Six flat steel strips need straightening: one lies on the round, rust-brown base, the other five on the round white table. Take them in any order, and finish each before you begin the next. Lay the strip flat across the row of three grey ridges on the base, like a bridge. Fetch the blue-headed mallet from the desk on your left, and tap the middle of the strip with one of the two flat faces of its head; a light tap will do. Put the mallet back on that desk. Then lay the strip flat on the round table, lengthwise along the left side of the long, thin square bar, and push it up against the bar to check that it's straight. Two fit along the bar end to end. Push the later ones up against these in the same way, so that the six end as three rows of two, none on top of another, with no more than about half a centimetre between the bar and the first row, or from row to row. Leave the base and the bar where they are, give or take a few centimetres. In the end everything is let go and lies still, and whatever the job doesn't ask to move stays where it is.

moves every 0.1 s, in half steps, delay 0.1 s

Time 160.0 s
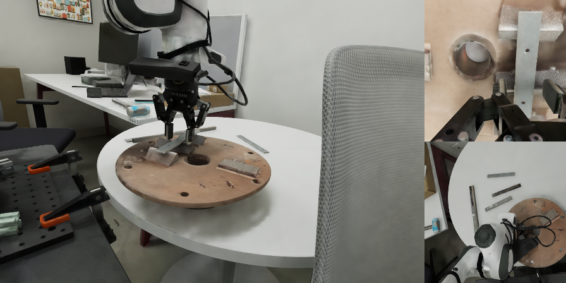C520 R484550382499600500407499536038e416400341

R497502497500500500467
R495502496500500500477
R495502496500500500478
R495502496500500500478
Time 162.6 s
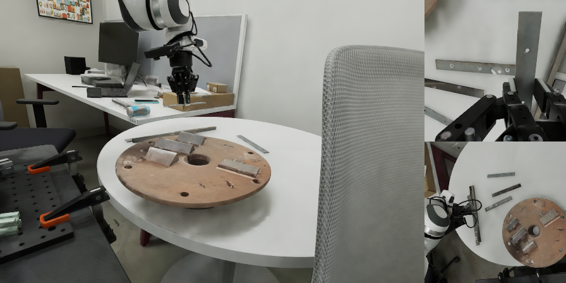C520 R478543455513598488425518564022e427415371

R521538709487532487490
R522564676489526488490
R520588648491522489490
R520600604495516490490
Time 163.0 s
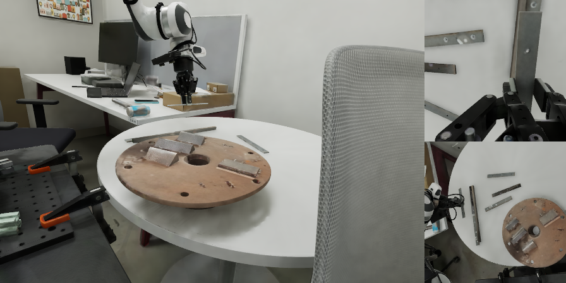C520 R478549480515597481434524572022e431434389

R519602570496510492490
R517580544496506494490
R512554534497506495490
R509528530498504493490
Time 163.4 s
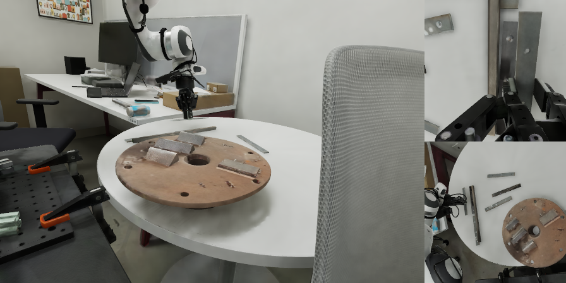C520 R480566487515597479438526574022e432451398

R505512529500504494490
R502502526500502494490
R501498523500502494490
R501494522500502494490
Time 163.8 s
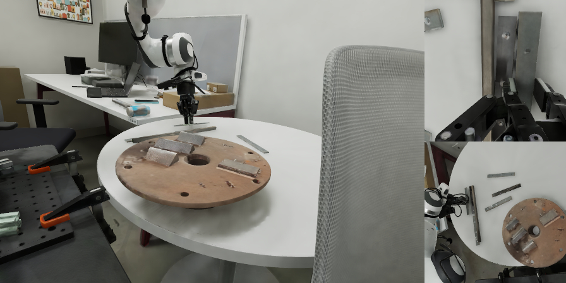C520 R480571488515597479438526574022e433456399

R501492522500502494490
R501490522500502494490
R499490521500502494490
R498490518
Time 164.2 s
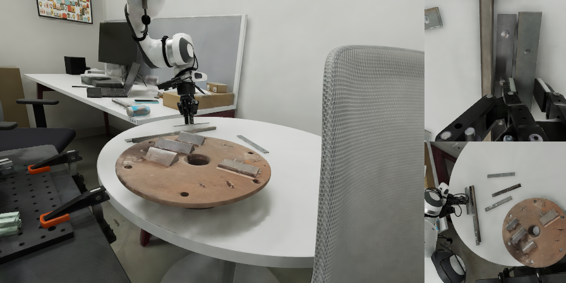C520 R481571489516597479439526575022e432457400

R498494512
R499496504
hold
R504500495
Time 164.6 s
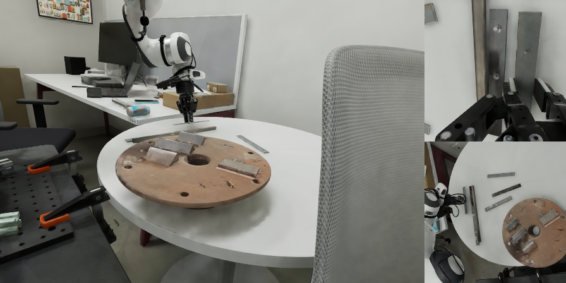C520 R480570491518596479440528575022e431458401

R502500494
hold
hold
hold
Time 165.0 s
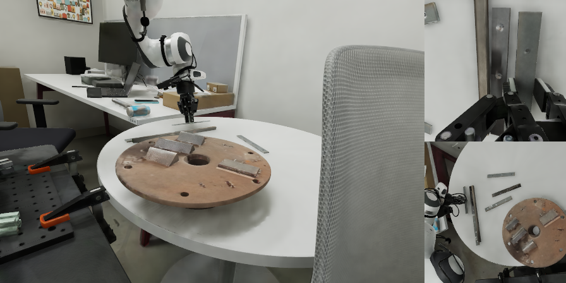C520 R481570491518596478440528575022e431459401

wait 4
R498510499
R498518499499498502490
R497522501
R499522502
R501516504501496503514
R501510509502496501509
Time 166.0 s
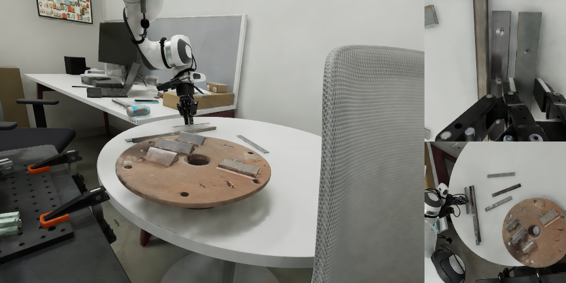C520 R481572490518596477440529575022e431459401

R503506511502496501509
R503504511
R503506509
R501506509
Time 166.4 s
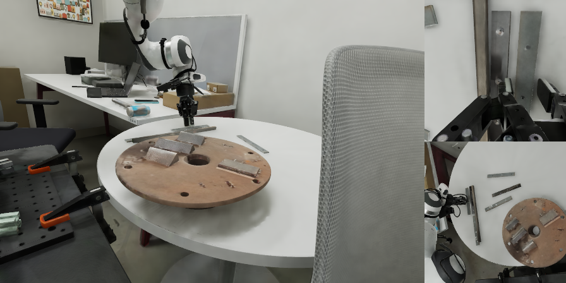C520 R481572490518596477440529575031e431460401

R501506509
R502506507
R503506505
R503504505
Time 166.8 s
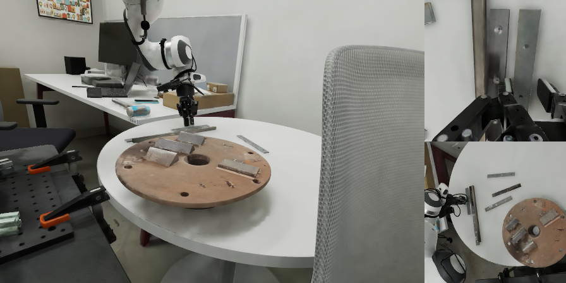C520 R481573491517596478439528574031e431461402

R501502503
R504502501
R507506498
R513506494
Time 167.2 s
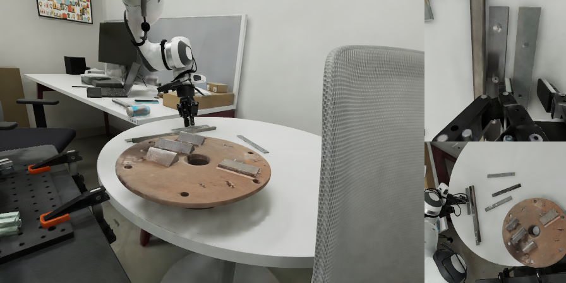C520 R481573491517596478438528574031e431461402

R516504489
R517504487
R516504484
R515504482
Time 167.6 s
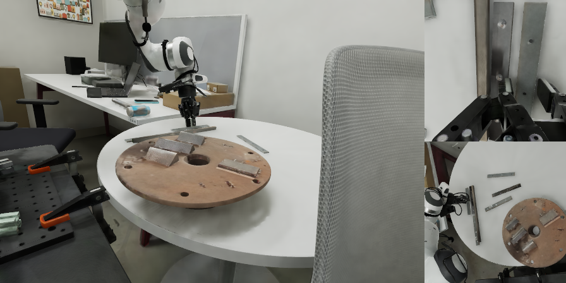C520 R483573490517596478438528574031e432462401

R510504482
R509502480
R508502475
R506502477
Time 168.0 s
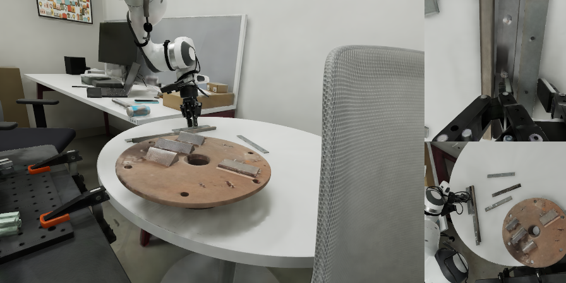C520 R484573490517596479438527574031e433462401

R504502476
R501502477
R501502477
R501502477
R501502477
R499502477
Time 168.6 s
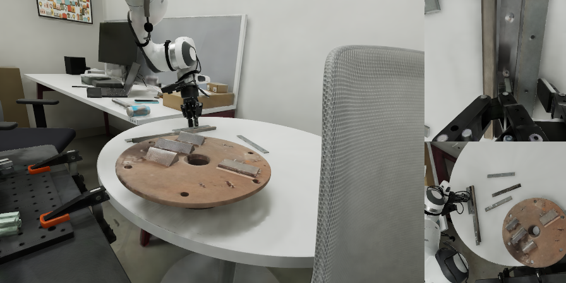C520 R485574490517596479438527574031e433461401

R499502478
R497502482
R496502486
R496502492
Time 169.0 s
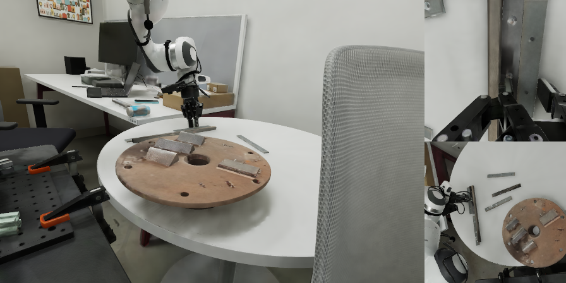C520 R485573488517596479438527574031e433459400

R497502495
hold
hold
hold
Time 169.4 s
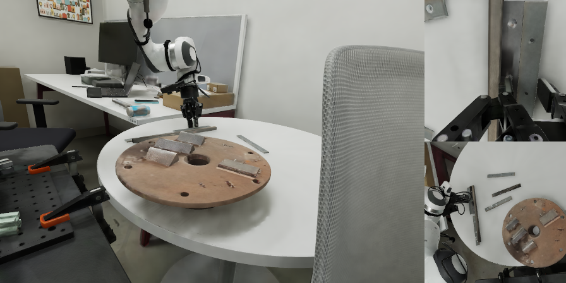C520 R485573487517596479438527573031e433458400

hold
R497492501
R496482505
R496458505
R496434505
R504402495503510499510
R511376487504518499510
R525394464508538501508
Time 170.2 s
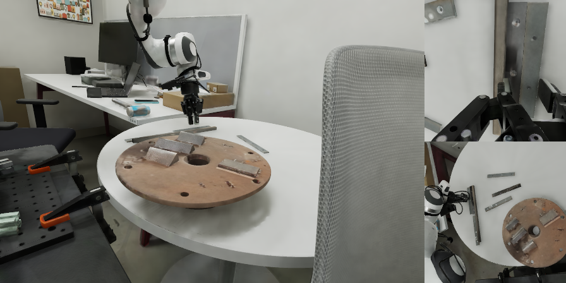C520 R486567487518596478439529574037e433455399

R536422442514556503500
R548456425518570504500
R555482417520576504500
R556492420522580503500
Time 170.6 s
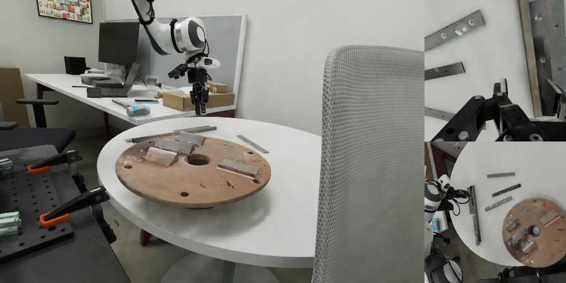C520 R494557478514596477461527588041e435445394

R552494425525582502500
R551492430525582502500
R550488432525582500500
R551484435525582500500
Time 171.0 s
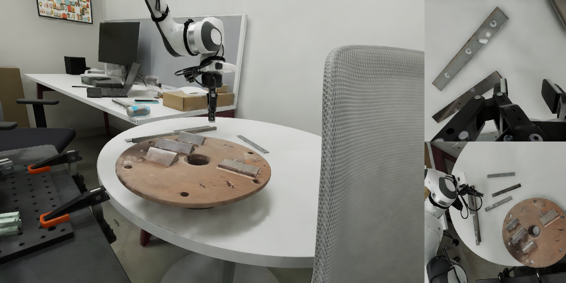C520 R504559463506598481500519598041e439440387

R553484435523582499500
R552484437523582499500
R554484438523582499500
R551484449523574499500
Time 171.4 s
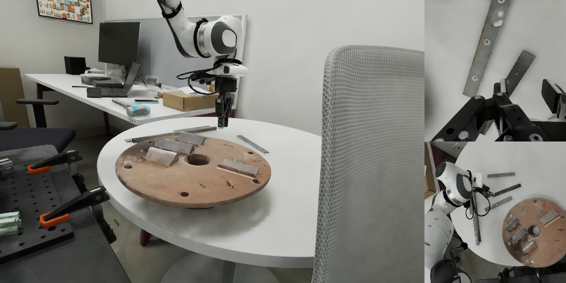C520 R514560449501599488539511591041e442435381

R546484456522568499500
R534482475520552498500
R522482491517540499500
R509480509513524498500
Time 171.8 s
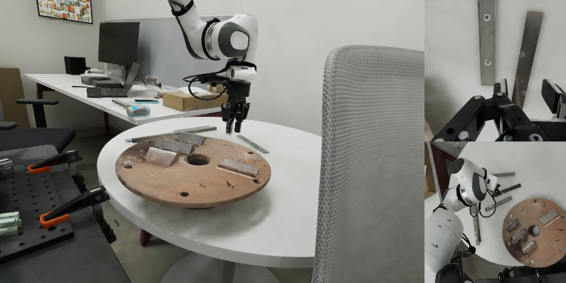C520 R522560438500600494566505575041e445432377

R503480522511514499500
R501480530511508499500
R500480532511506499500
R500482532509504499500
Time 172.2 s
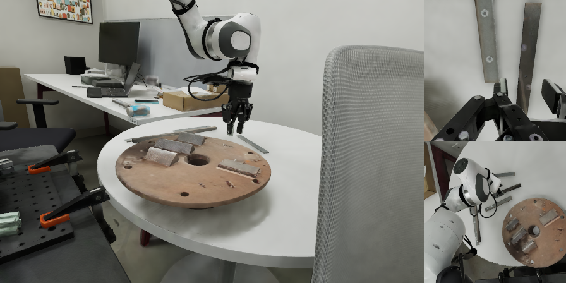C520 R523560436500600496571503570041e445431376

R501482530508504501500
R499484527508502501500
R499488521
R503494511
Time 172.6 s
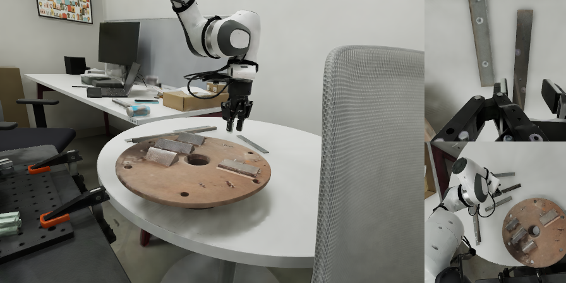C520 R522558439500600499572501569041e444431375

R505500504
R506502500
R504504499
R504504501
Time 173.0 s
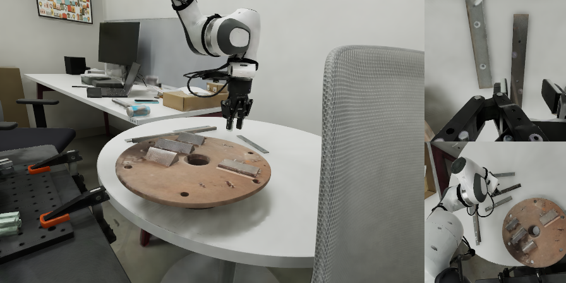C520 R522557440500600500572500569041e444430375

R504504501
R503504503
R503504503
R503504503
R504504501
R502504501
R502504501
hold
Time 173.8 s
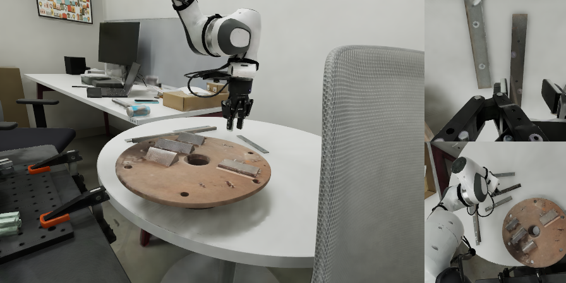C520 R523558440500600500572500569041e445430375

hold
hold
hold
hold
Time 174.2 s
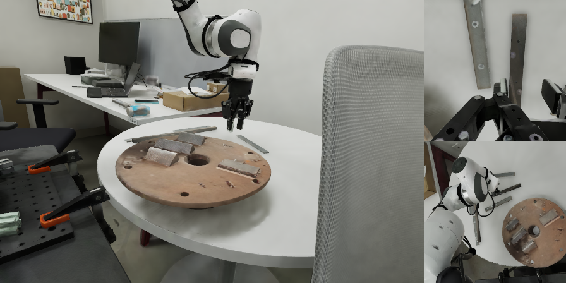C520 R523558440500600500572500569041e445431375

R498520499
R498540499
R497556501
R499562504
R501552504
R502542507
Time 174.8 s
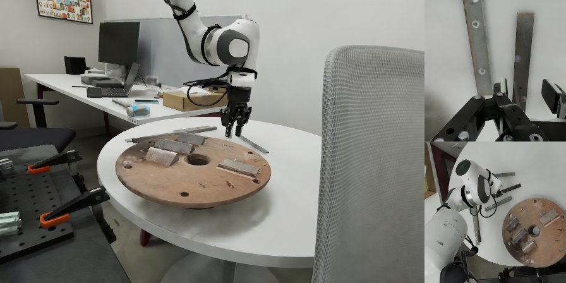C520 R522565440499600499572501570041e446434377

R504532508
R502524507
R502520507
R500518506
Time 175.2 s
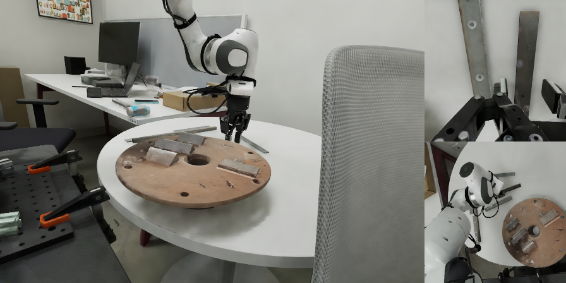C520 R522571440499600499572501570041e448437378

R500516506
R500514506
R501514504
R501512504
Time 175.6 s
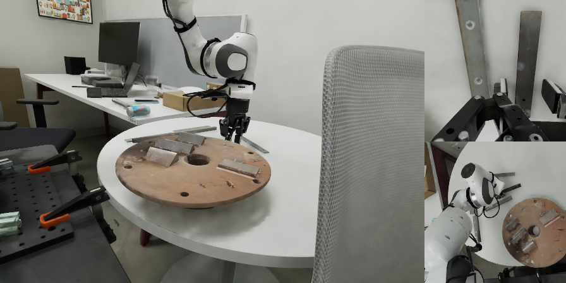C520 R522573440499600499572501570041e448439379

R501510504
R501508504
R500504506
R501502504
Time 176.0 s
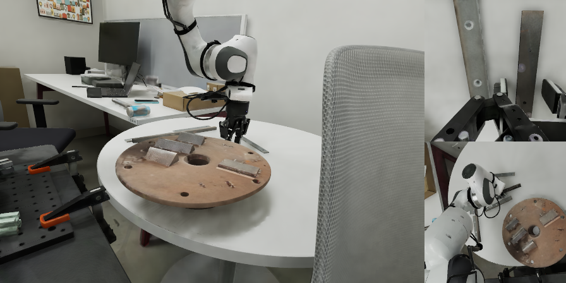C520 R522574440499600499572501570041e449440379

R501500504
R501500504
R499500504
R499502502500500500460
R499502502500500500460
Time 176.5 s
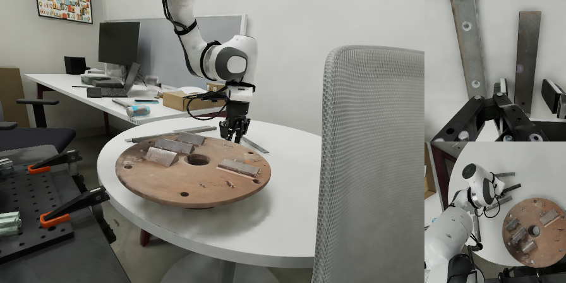C520 R522574440500600500572500569040e449440379

R500502500500500500462
R500500500500500500472
R500500500500500500479
R500500500500500500479
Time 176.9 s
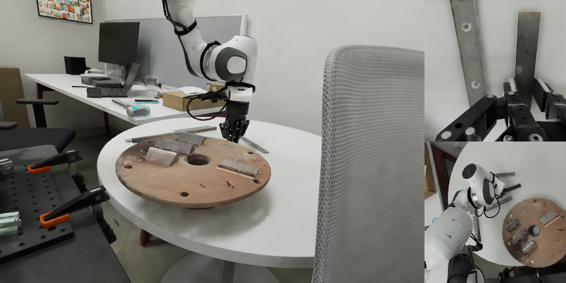C520 R522574441500600500572500569021e449440379

R500500500500500500479
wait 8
R500476500
R500454500
R498402499
R495354496
R485326482497490501490
R477318469495484503490
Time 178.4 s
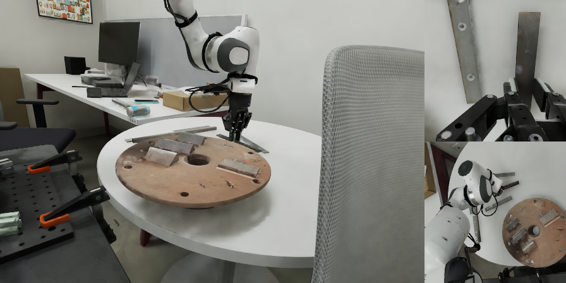C520 R524565443501600502572498570021e447436377

R458352444495466503490
R444392420493452502490
R432432399494438500490
R425458389494430500490
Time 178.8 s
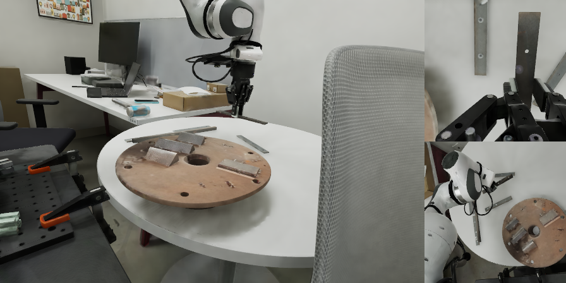C520 R522545440500600502559498581021e441424371

R422466387494424500490
R422466387496422499490
R423462390497420497490
R422460392497420495490
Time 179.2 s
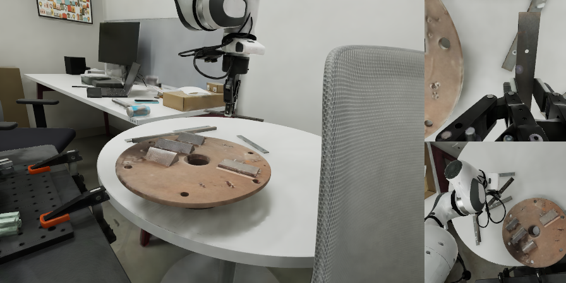C520 R514542428498600501525500597021e436415363

R422460392497420495490
R422460392499420496490
R424460393499420496490
R426462393500420494490
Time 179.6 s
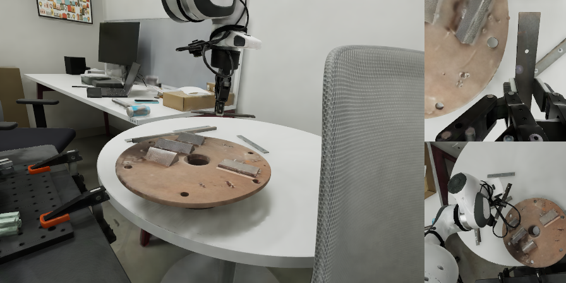C520 R506539415497600501484499599021e429408354

R426462393500420494490
R425462395500420494490
R425462397499422496490
R424462399499422496490
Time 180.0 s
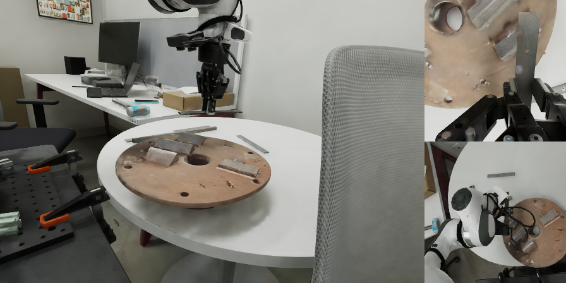C520 R498536402498600500446499584021e420402346

R423462401501422496490
R425464401501422496490
R432482408501430496490
R437498416501440496490
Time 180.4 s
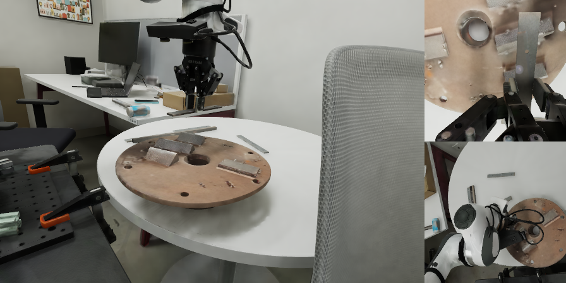C520 R490532390498600499417499556021e410399339

R451524437502458494490
R465544454502472494490
R476550471501484496490
R485548480501492498490
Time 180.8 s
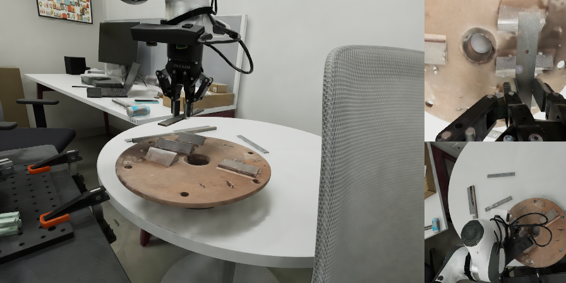C520 R484536383499600500407499537021e406397336

R494538485
R497530489
R499522491
R499514491
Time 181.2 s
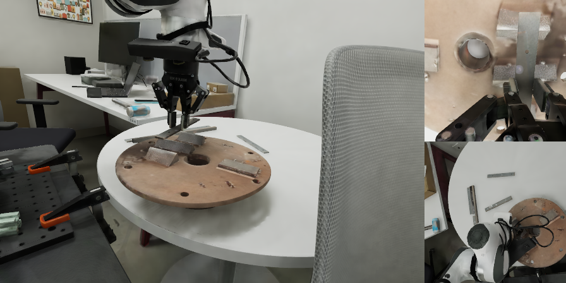C520 R483542382499600500406499534021e409398337

R497508491
R497502491
R497500491
R497498491
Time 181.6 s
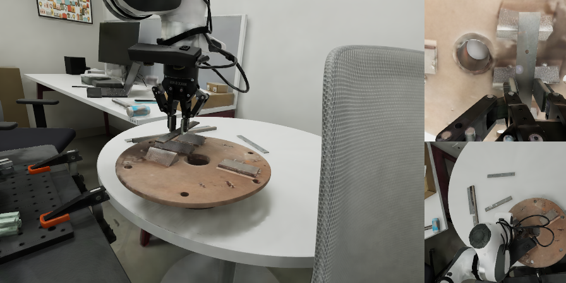C520 R483544382499600500406499534021e411398338

R497498491
R496498492
R496496494
R497496497
R496494499
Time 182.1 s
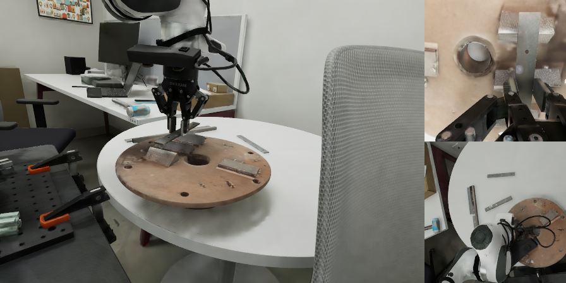C520 R483544381499600500406499535021e411398338

R498494499
R497494501
R497494501
hold
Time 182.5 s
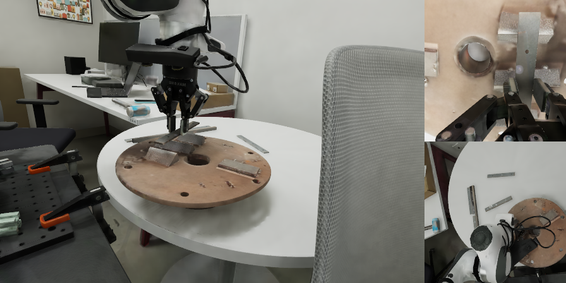C520 R483544381499600500406499535021e410398338

hold
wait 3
R502514501
R504524501
R505530504
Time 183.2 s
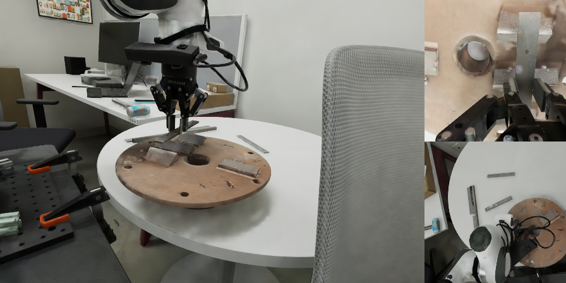C520 R482544381500600500406500534021e410398338

R507534504
R509534505
R509530505
R509522505500502500527
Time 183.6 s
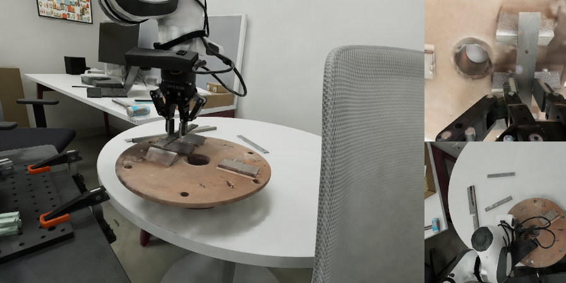C520 R482546380499600500406499534021e411399339

R511516506500502500527
R510512508501502498527
R510512508501502498518
R508512507500502500509
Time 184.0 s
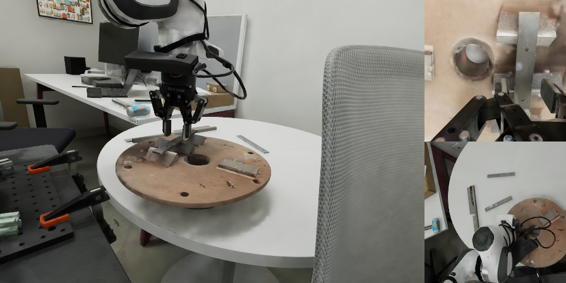C520 R482547381500600500406500534043e413399339

R505512504
R505510504
R505508504
R505504504
